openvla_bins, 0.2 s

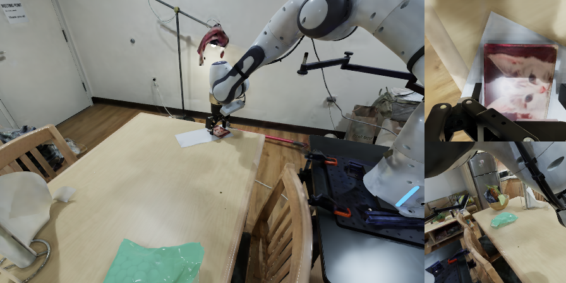R 29 -54 1076, -1 81 58, -71 41 -57, 88. Camera 596, 0 -81 -59

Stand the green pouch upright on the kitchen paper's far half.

127 124 96 131 124 120 255
